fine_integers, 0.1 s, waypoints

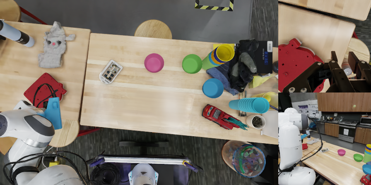R 395 452 160, 4 2 -100, -99 -9 -4, 28. Camera 449 -3 963, 6 3 -100, -1 -100 -3
39458,45223,15990,-22917,20881,-269,2768

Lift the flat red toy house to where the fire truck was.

40701,54252,13737,-23484,20796,-52,2787
